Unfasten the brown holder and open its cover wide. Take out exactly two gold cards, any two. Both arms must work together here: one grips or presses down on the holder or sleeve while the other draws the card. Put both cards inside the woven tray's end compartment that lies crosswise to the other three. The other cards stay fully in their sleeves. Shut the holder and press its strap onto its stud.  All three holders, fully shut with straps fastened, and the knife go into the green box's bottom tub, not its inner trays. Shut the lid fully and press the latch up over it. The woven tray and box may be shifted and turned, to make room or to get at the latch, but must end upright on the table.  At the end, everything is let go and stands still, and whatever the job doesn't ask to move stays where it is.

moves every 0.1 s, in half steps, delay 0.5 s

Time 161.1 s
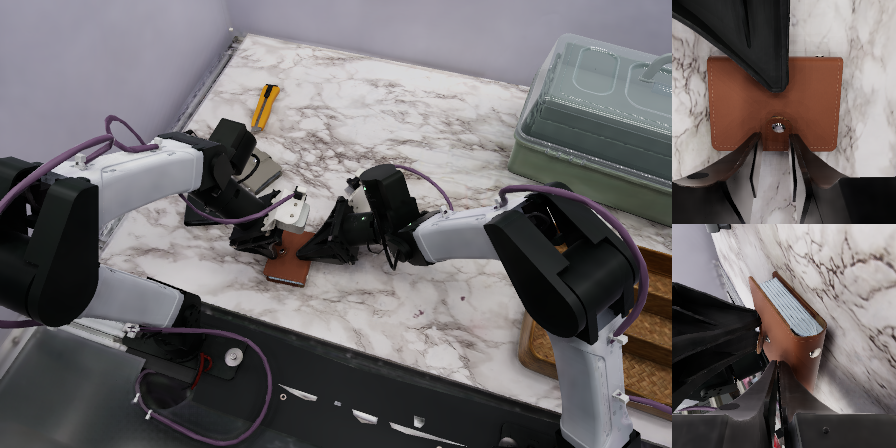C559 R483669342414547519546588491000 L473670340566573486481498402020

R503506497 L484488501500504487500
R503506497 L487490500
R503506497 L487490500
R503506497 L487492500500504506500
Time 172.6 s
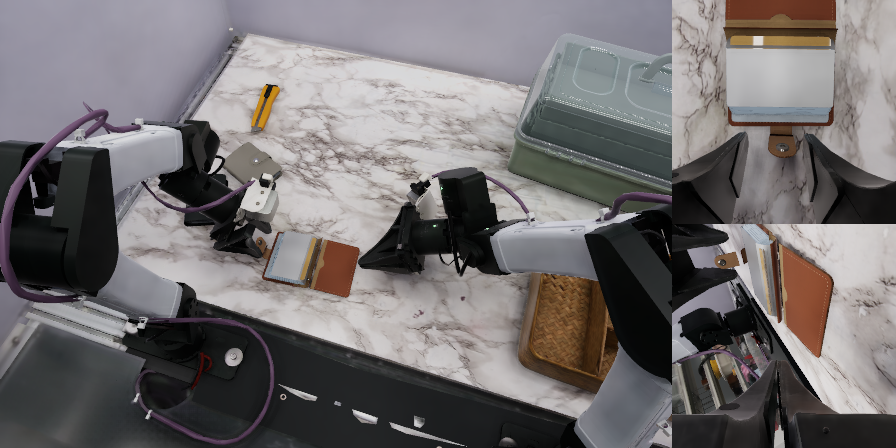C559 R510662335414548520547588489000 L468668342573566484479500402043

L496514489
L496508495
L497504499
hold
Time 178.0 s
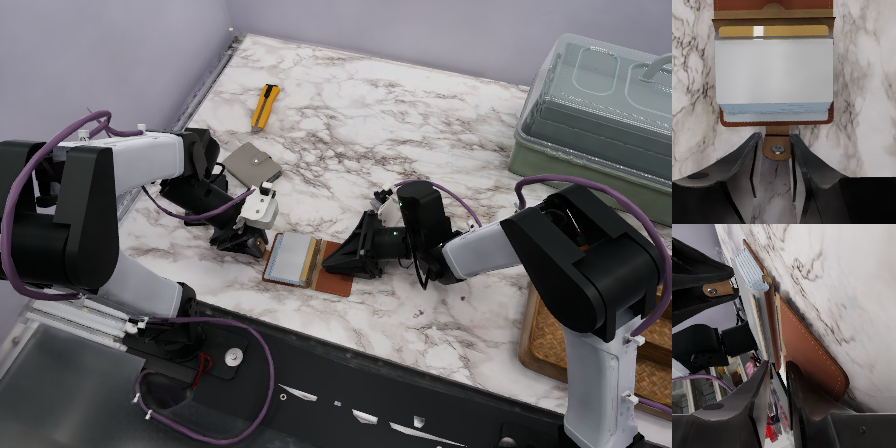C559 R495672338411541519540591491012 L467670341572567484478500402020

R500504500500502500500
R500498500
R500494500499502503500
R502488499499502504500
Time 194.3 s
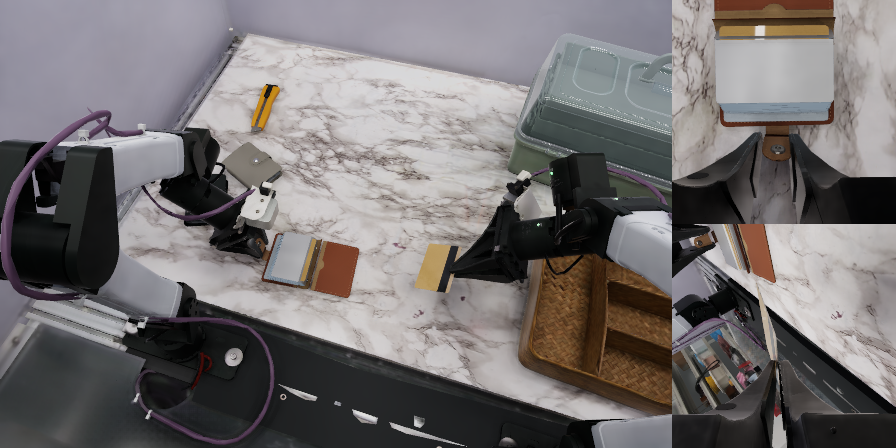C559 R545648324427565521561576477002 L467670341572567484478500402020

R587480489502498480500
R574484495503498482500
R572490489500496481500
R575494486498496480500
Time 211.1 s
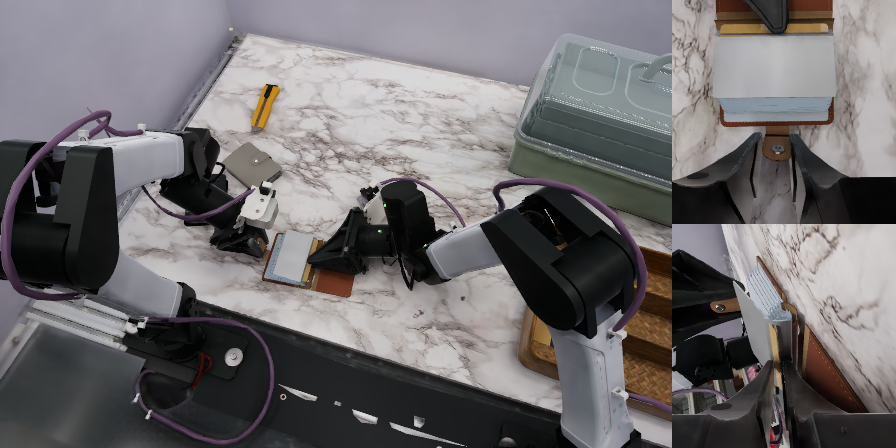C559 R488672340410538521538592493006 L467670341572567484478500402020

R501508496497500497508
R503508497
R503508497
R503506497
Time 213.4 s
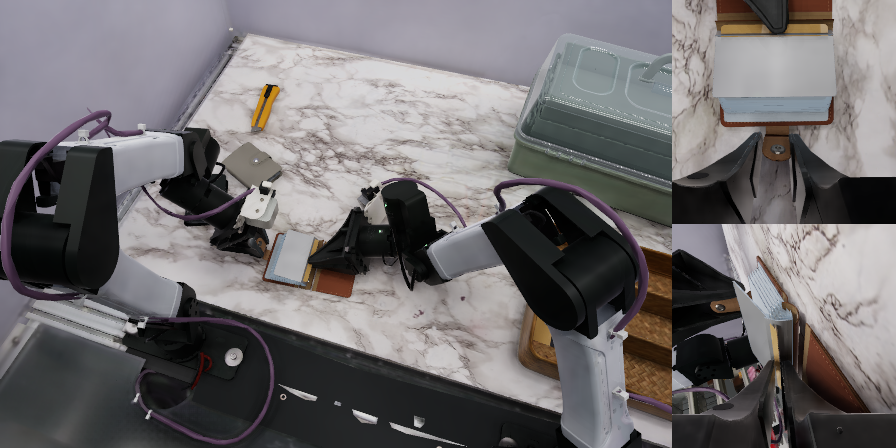C559 R488671340410538521538592493004 L467670341573567484478500402020

R516504491497498499514
R514504491497498499508
R510502493497498499505
R503498497
R501496497
R497494499
R497494499
R497494499
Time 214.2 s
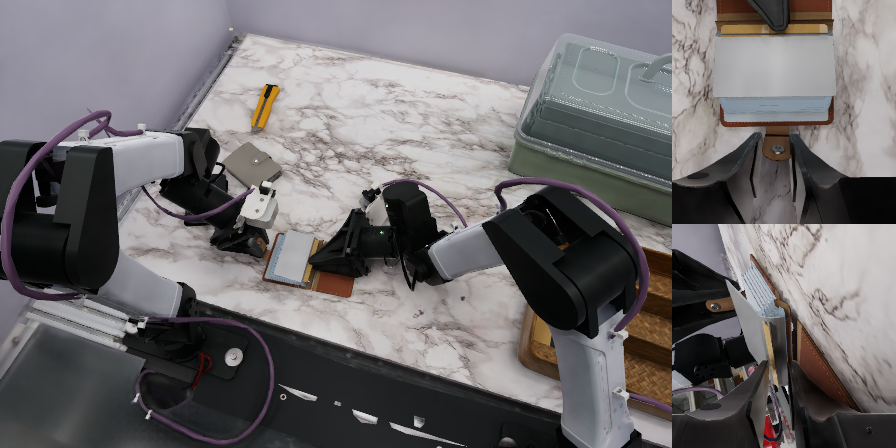C559 R489673339410540520539592491012 L467670341573567484478500402020

R497494499
R500494500
R500494500
R500496500
R497494499
R497494499
R497494499
R496492501
R496492501
R496492501
R499492503
R499492503
R499492503
R498492501
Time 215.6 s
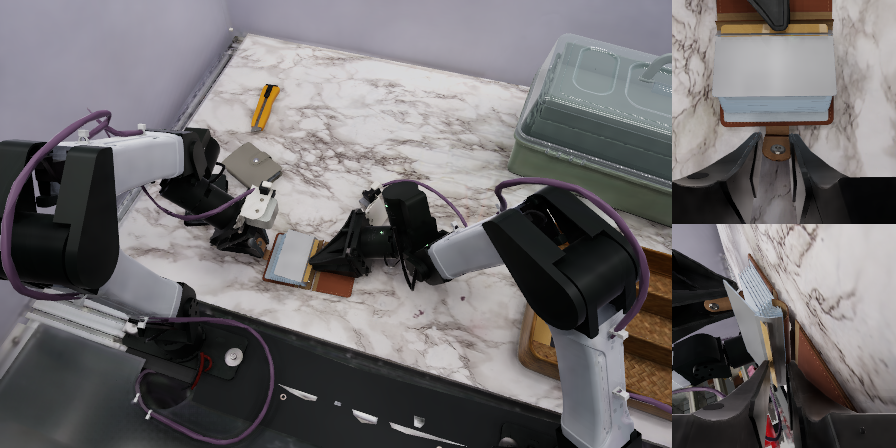C559 R489673339410540520539592491012 L467670341573567484478500402020

R499492503
R499492503
R497492503503500501495
R496490501503500501495
R497490503503500501495
R497490503501502504496 L504498499
R497488503 L504498499
R497488505 L504498499
R497488505
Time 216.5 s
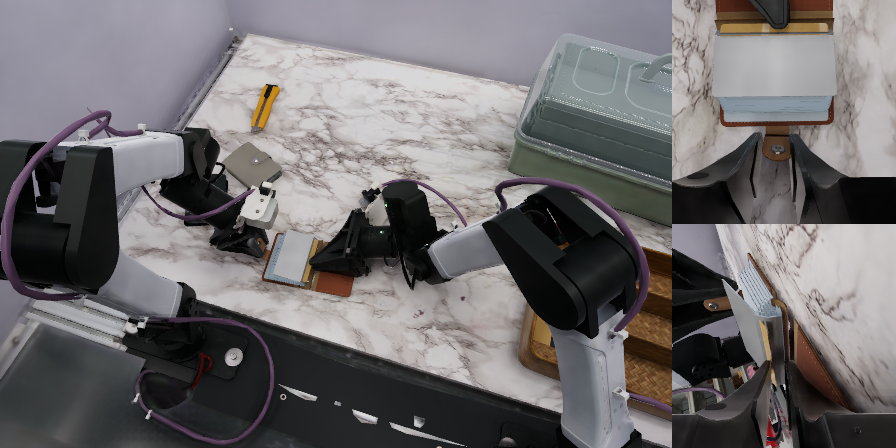C559 R489673339411540519539592492004 L467670341572568484478500402020

R497490503
R497490503501502504508
R497490503
R497492503
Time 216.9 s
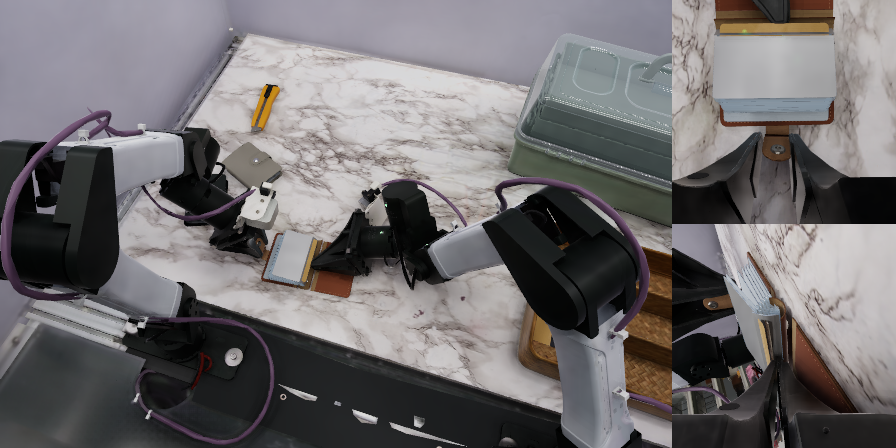C559 R489673339411540519540592492000 L467670341572568484478500402020

R499494503
R499494503
R499496503
R499496503
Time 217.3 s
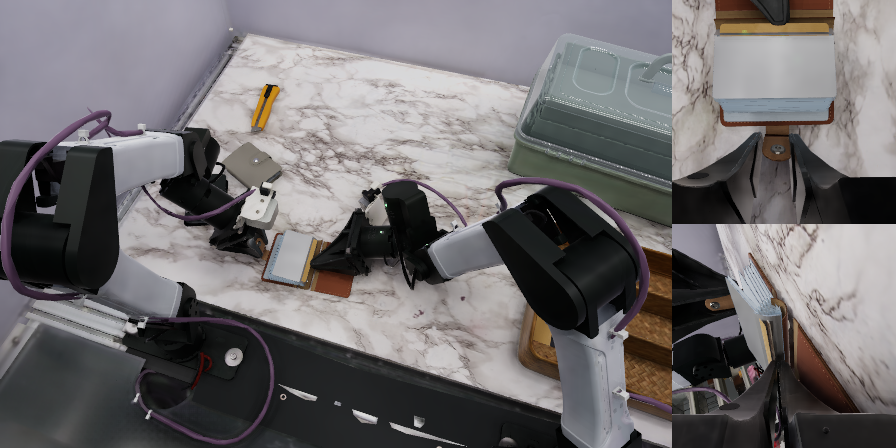C559 R489672339410540520539592491000 L467670341572568484478500402020

R498496501
R498496501
R498496501
R498496501504498501514
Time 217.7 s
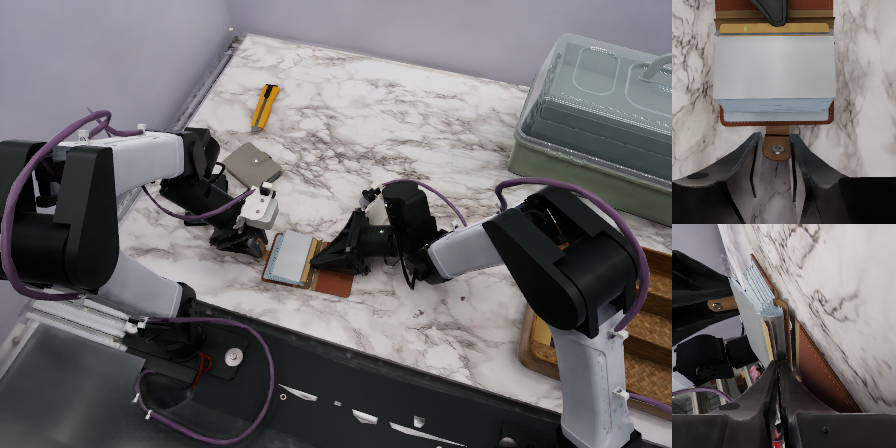C559 R489672339410540520538592490000 L467670341572568484479500402020

R498496501504498501510
R500496500504498499507
hold
R500496500
R499496498
R499496498
R499496498
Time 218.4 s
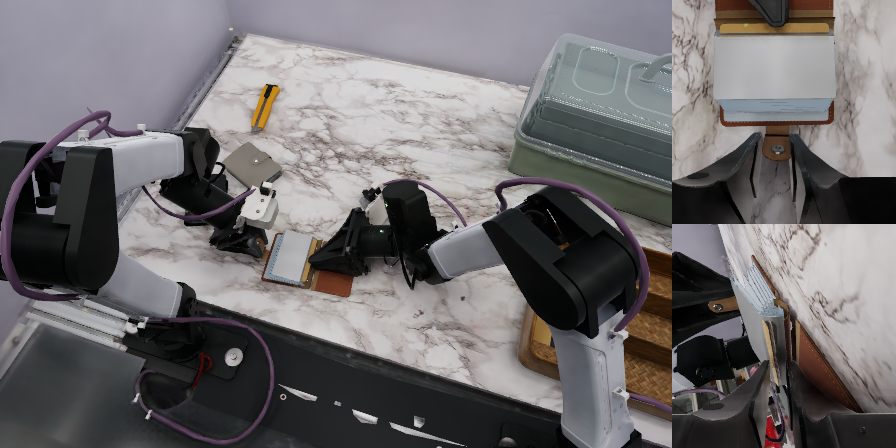C559 R489672340410539520538592490011 L467670341572568484479500402020

hold
hold
R497504499
R494504500
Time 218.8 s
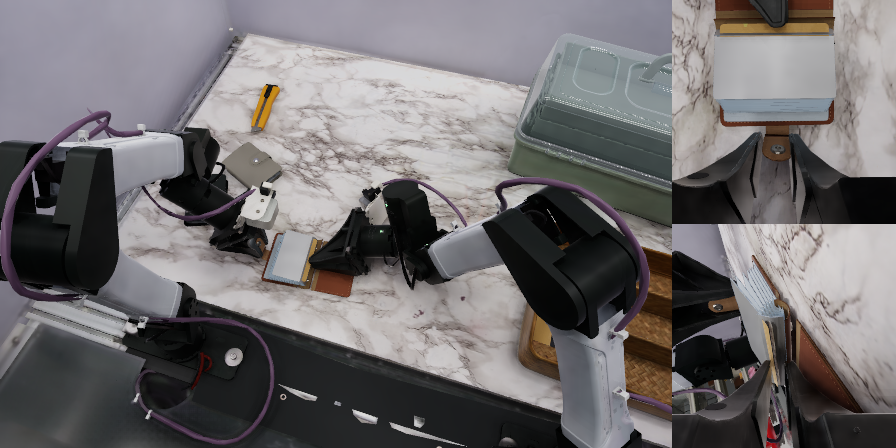C559 R489672340410539521538592492010 L467670341572568484479500402020

R494504502
R495502504
R496502506
R496502508
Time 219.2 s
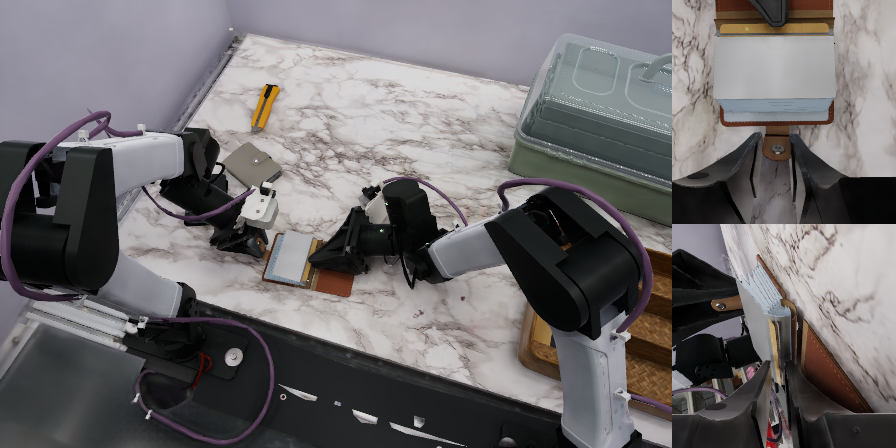C559 R489671340410539520539592492010 L467670341572567484479500402020

R496500508
R496500508
R496502508
R497502505
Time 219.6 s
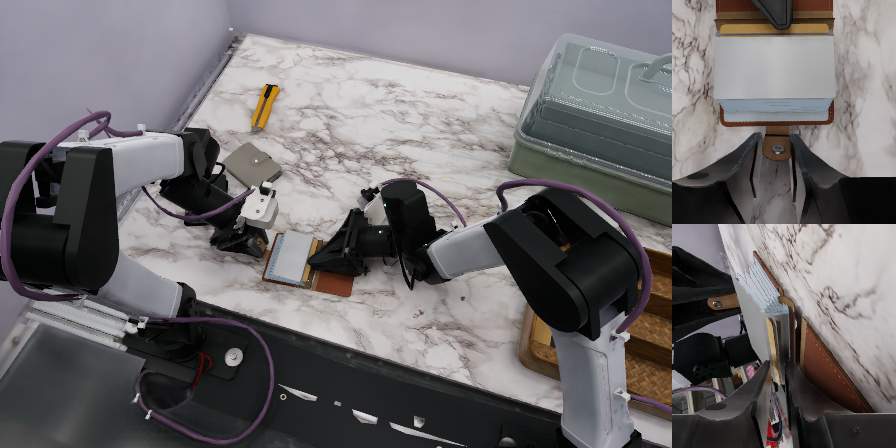C559 R488672339410540520539592492010 L467670341572567484479500402020

R499506503
R499506503
R499506503
R500506500
R500508500
R500508500
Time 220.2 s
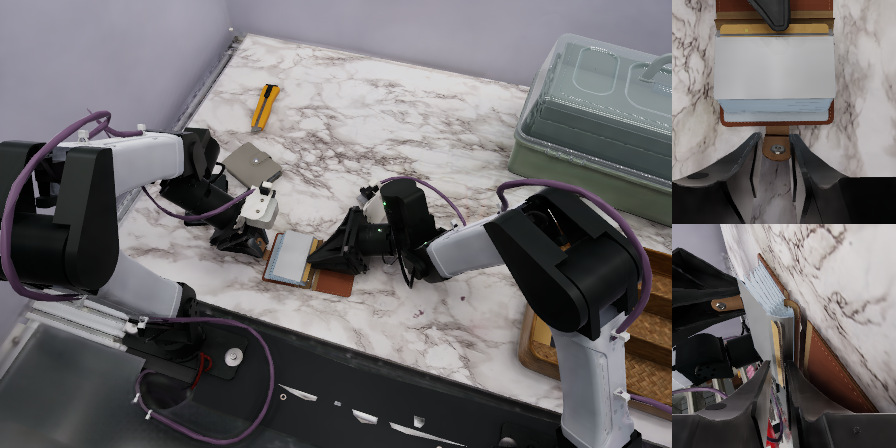C559 R488671339410539520539592493010 L467670341572567484479500402020

R500508500
R501508497
R501504497
hold
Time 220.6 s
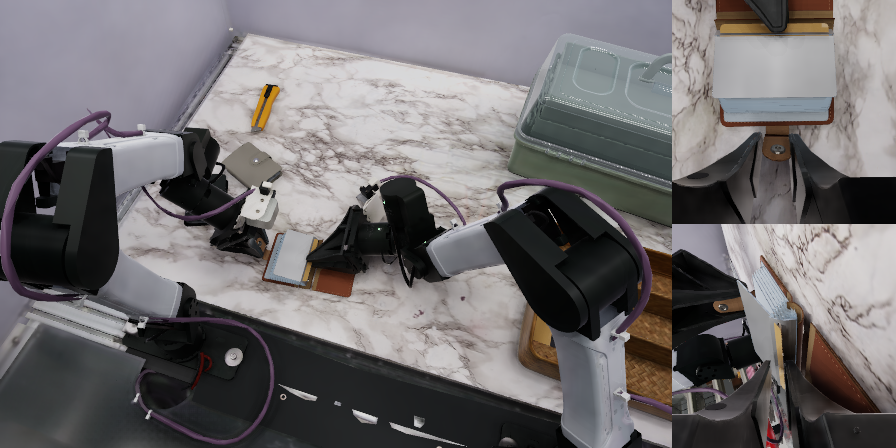C559 R488671340410539520539592493010 L467670341573567484479500402020

hold
hold
R502502499
R504504499
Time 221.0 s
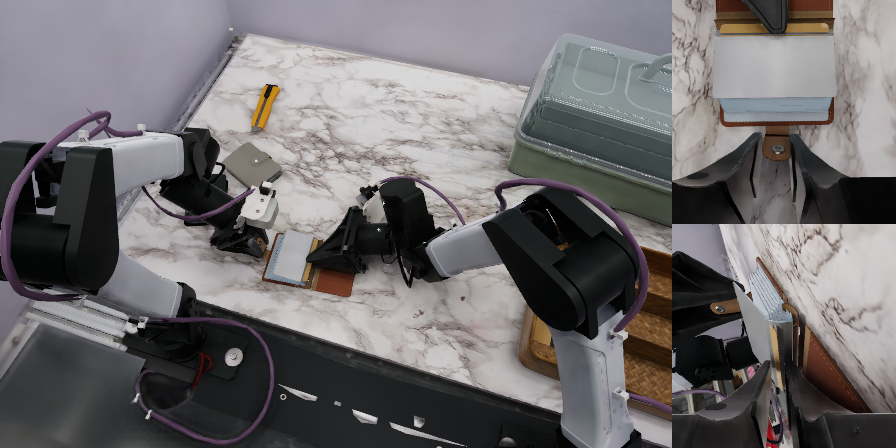C559 R488672340410540520539592492010 L467670341573567484479500402020

R503506497
R505508496
R505510496
R505510496
R505508496
R505508496
R505506496
R505506496
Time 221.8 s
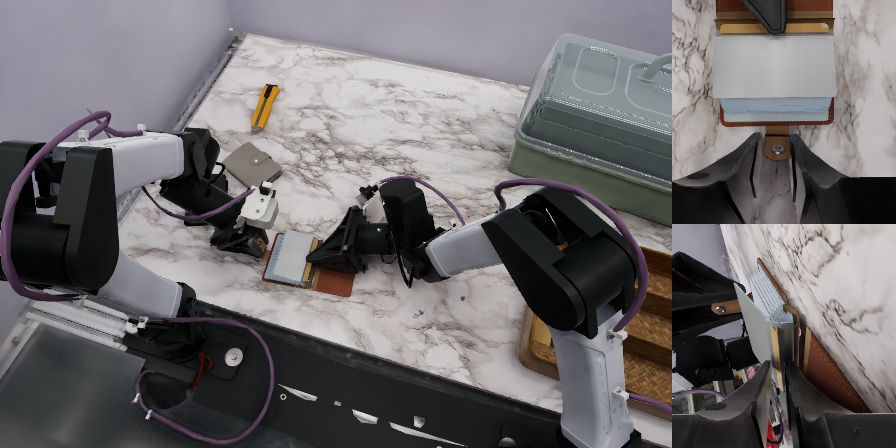C559 R488671340410539520538592493010 L467670341573567484479500402020

R505506496
R505506496
R505506496
R505506496
R503506497
R503506497
R503506497
R503504497
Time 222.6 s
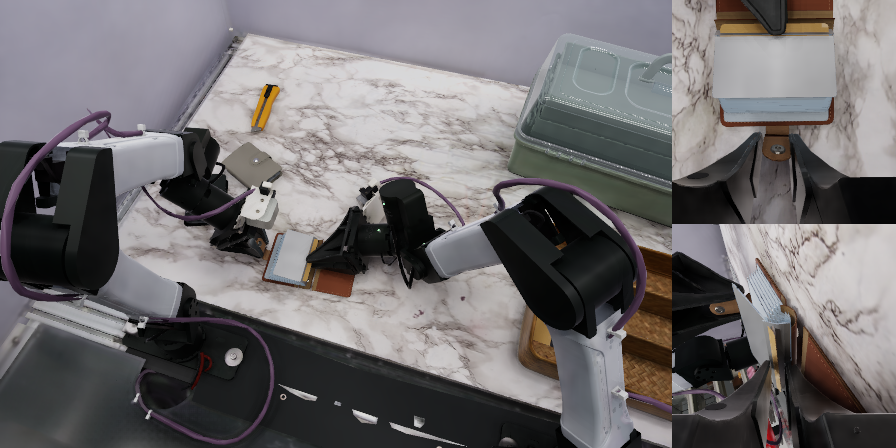C559 R488672340410539520538592493010 L467670341573567484479500402020

R503506495
R504506494
R504506494
R504506494
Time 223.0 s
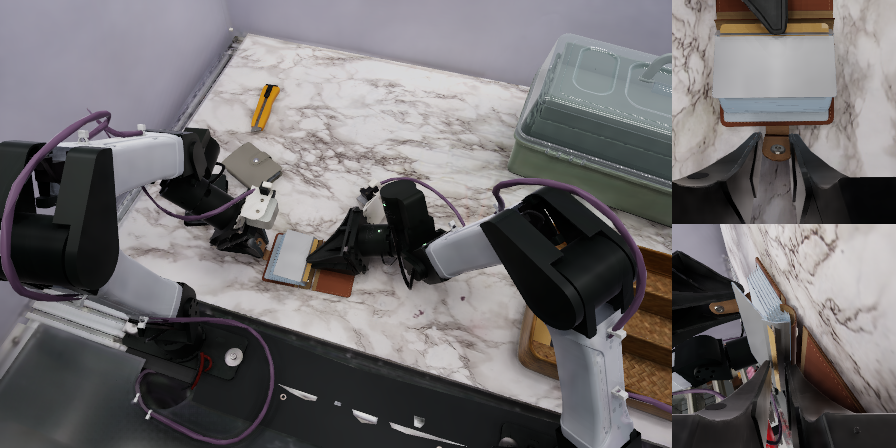C559 R488672340410539520538592493010 L467670341573567484479500402020

R504506494
R503504495
R503504495
R503504495
R503504495
R503504495
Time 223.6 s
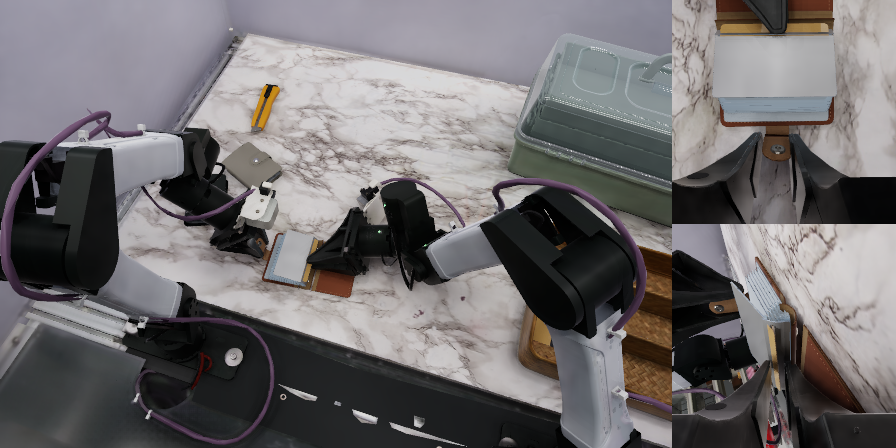C559 R488672340410539521538592493010 L467670341573567484479500402020

R504504494
R507502496
R507502496
R506500498
R503496501
R503496501
R503496501
R503496501
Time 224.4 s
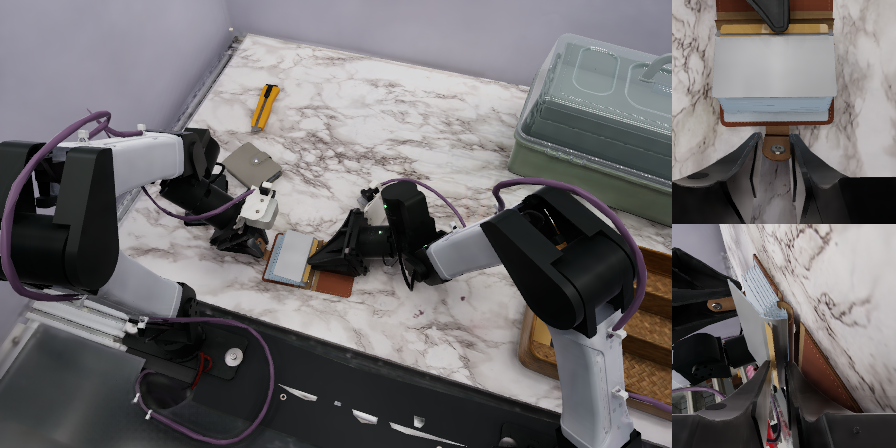C559 R489673339410539519539592493010 L467670341573567484479500402020

R503496501
R503496501
R503496501
R501496502
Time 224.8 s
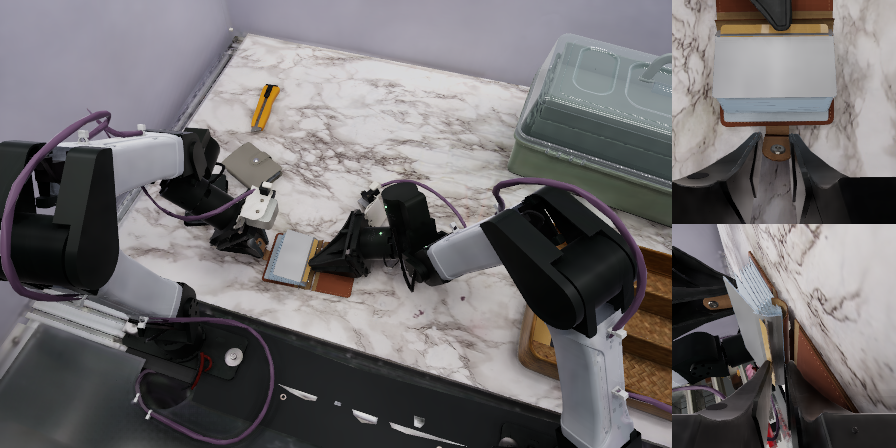C559 R489673339410539519539592493009 L467670341573567484479500402020

R499496503
R497496503
R497496503
R497496503
R497496503
R497496503
R497496503
R497496503
R497496505
R497496503
R495494504
R493492504
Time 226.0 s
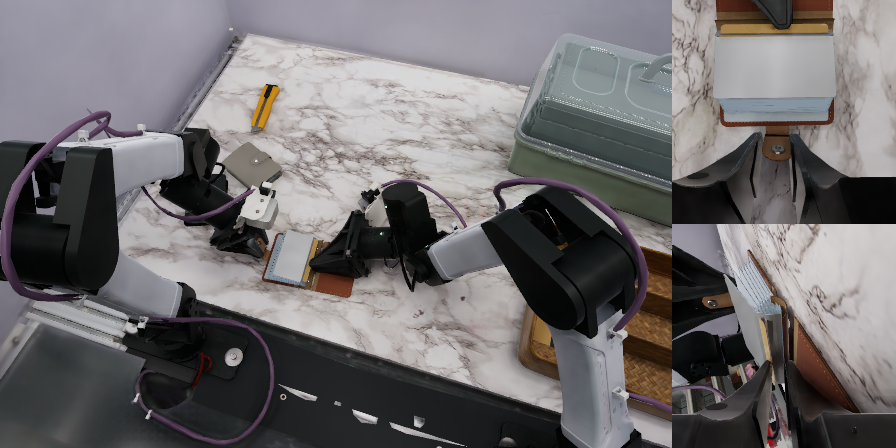C559 R489673338410540519539592493009 L467670341573567484479500402020

R493492504
R494492506
R496492508
R496492508
R496492508
R496492508
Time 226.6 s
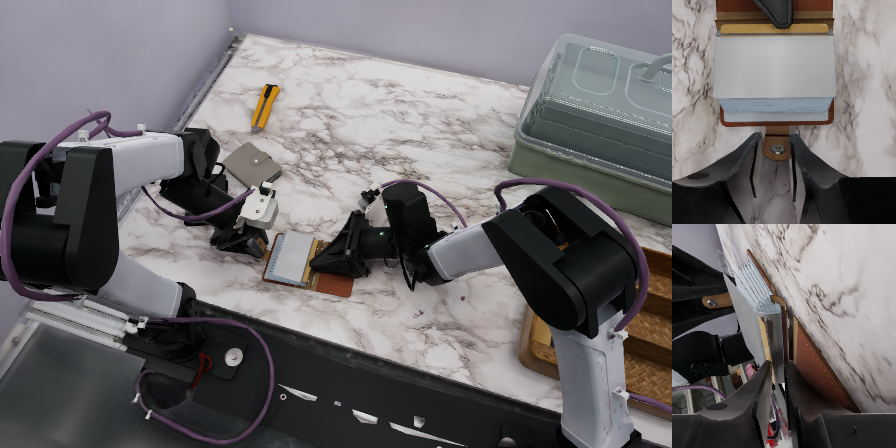C559 R489673338410540519539592492009 L467670341573567484479500402020

R496492508
R496492508
R496492508
R496492508
R496492506
R496494506
R497494503
R497494503
R497494503
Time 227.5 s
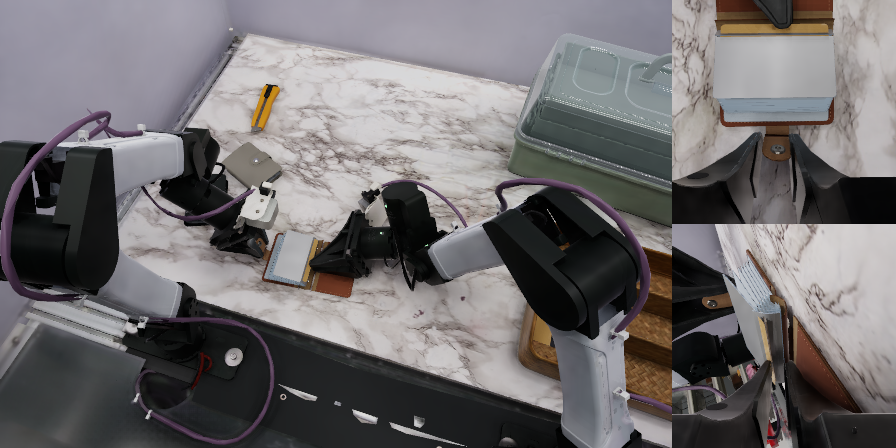C559 R489673339411540519540591491009 L467670341573567484479500402020

R496496501
R496496501
R494496502
R494496502
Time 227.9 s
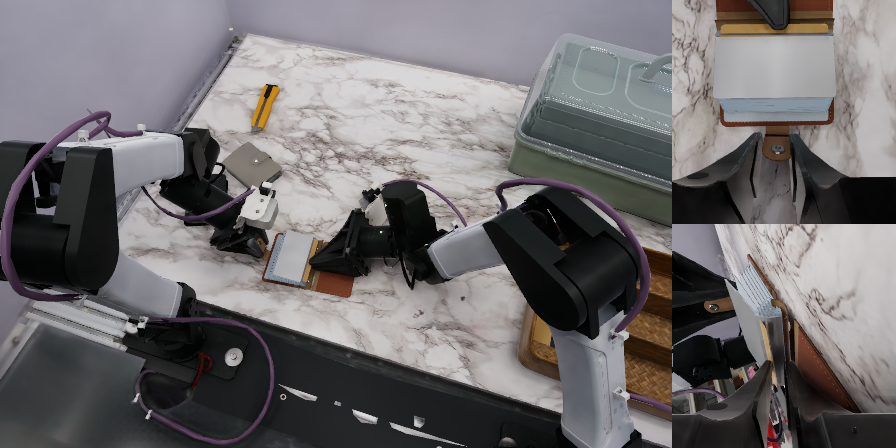C559 R489673339411541520540591491009 L467670341573567484479500402020

R494496502
R496498501
R496498499
R496498499
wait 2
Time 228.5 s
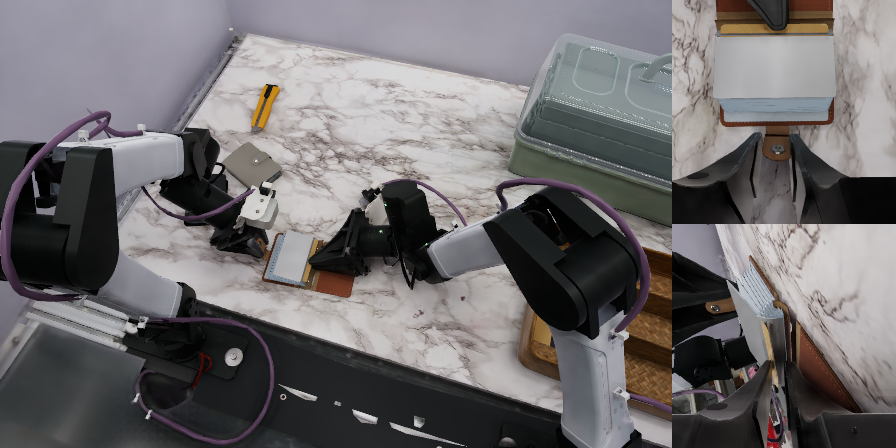C559 R489672340411540520539591490009 L467670341573567484479500402020

hold
hold
hold
hold
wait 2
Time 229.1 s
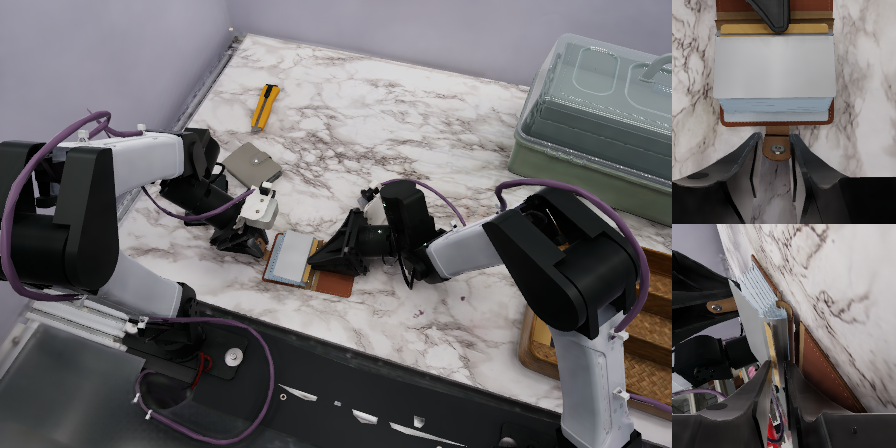C559 R488672339411540520539592491009 L467670341573567484479500402020

hold
R502504499500500500495
R502504499500500500495
R502504499500500500495
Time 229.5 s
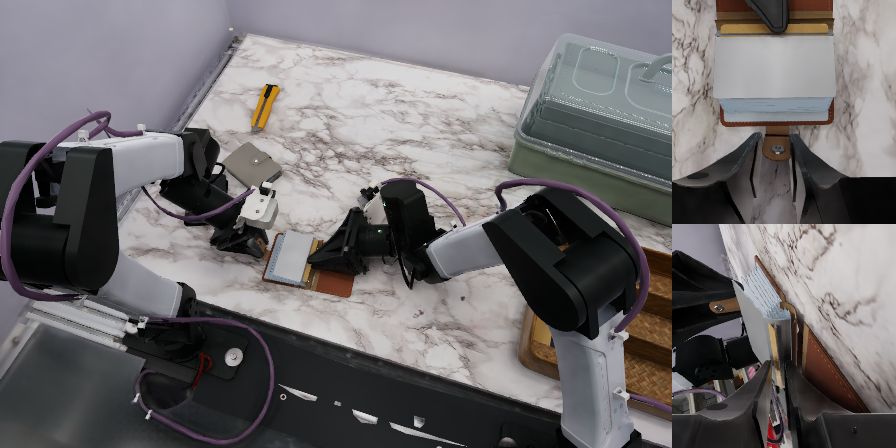C559 R488672340410539520539592492009 L467670341573567484479500402020

R504504499
R502504499
R502504499
R504504499498500501508
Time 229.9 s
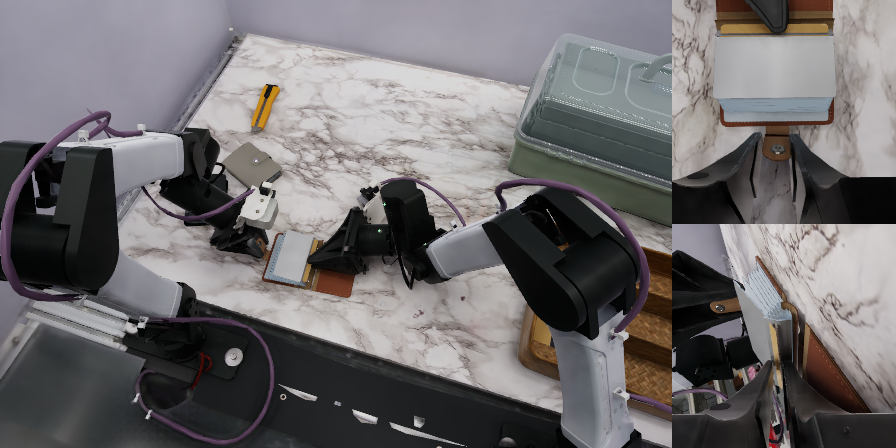C559 R488671340410539520538592492003 L467670341572567484479500402020

R502504499
R502504499
R501504497
R501504497
R501504497
R503504497
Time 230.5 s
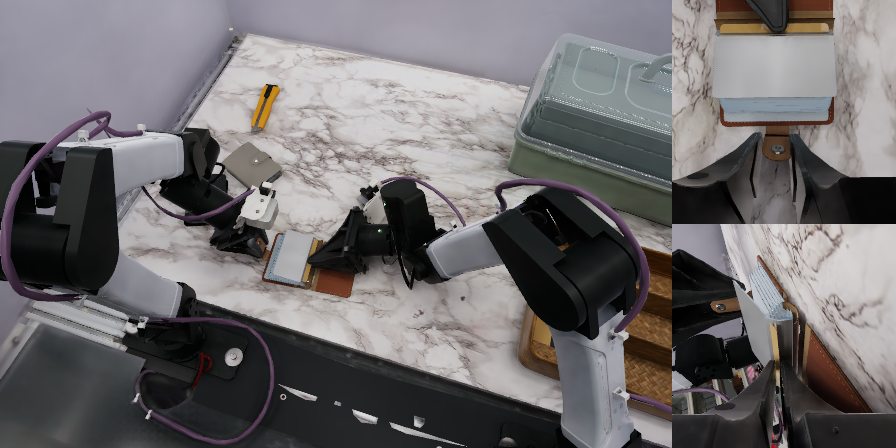C559 R488671340410539520538592493003 L467670341572567484479500402020

R503504497
R501504497
R501504497
R505504496
